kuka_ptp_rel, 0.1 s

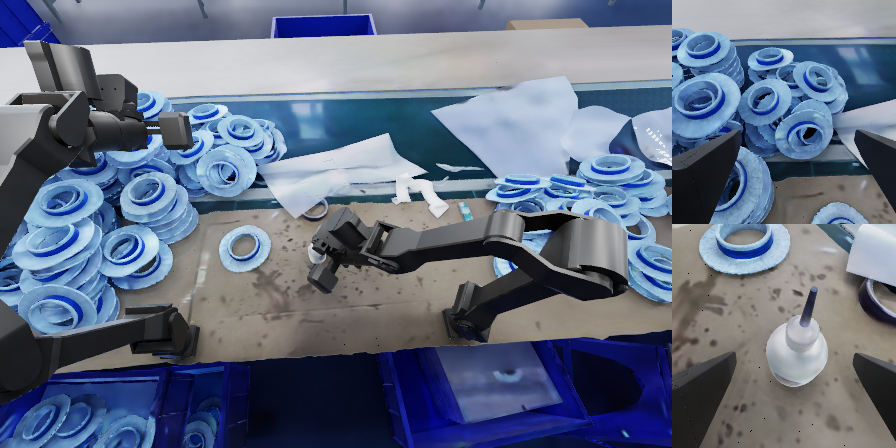R joints 59 87 30 10 1 0, 183 -3 46, 36 59 -72, 86 -52 0, 86. L joints -1 71 73 -44 1 0, 353 301 283, 74 -2 -67, -3 -100 0, 86. Camera -98 -23 668, 50 -3 -87, -6 -100 0

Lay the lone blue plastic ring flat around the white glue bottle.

R: PTP_REL {A1 0.70, A2 -5.05, A3 -0.65, A4 -4.46, A5 1.26, A6 1.48}
R: GRIP(85.0)
L: GRIP(86.0)
